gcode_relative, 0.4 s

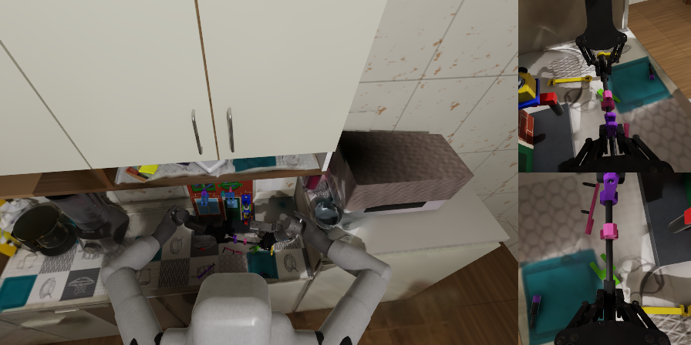R 450 -72 65, 10 49 -87, 99 -13 5, 15. L 466 61 95, -12 -86 -50, -99 16 -3, 12. Camera -78 -32 1231, 63 -2 -77, -1 -100 2

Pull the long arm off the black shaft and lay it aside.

T1 G91 G1 X-0.1 Y-0.1 Z0.0 A0.0 B-0.1 C0.0 S0.0
T2 G91 G1 X-0.3 Y7.8 Z-1.3 A0.0 B-0.8 C1.7 S0.0
